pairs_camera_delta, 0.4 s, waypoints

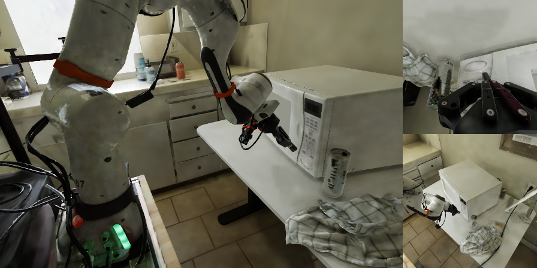R 343 53 807, 71 70 10, 24 -38 89, 0. Camera 516, -9 -90 -42

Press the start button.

position x=-40 y=-62 z=-38 rotation rx=-0.6 ry=+1.4 rz=+0.1
